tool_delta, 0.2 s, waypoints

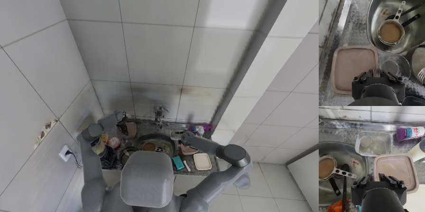R 236 1134 615, 0 93 36, 100 -1 2, 23. L -285 1174 730, 20 98 0, 17 -3 -99, 20. Camera 1400, 2 72 69, 100 -3 0

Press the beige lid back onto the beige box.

R500500500500500500501 L500500500500500500503
